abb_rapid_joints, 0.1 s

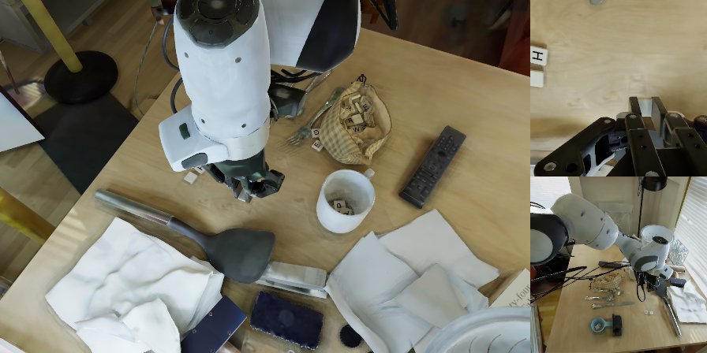R joints 4 47 -9 -88 9 136 15, 705 -37 63, 1 1 -100, 38 92 1, 17. Camera 961 -1 596, -47 0 -88, 0 100 0
MoveAbsJ [4.1,47.4,-9.0,-88.4,8.9,136.3,15.3], vmax, fine, tool0;
g_MoveTo 16.9;

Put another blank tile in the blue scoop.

MoveAbsJ [5.5,37.2,-10.1,-102.1,8.1,138.6,15.8], vmax, fine, tool0;
g_MoveTo 0.0;
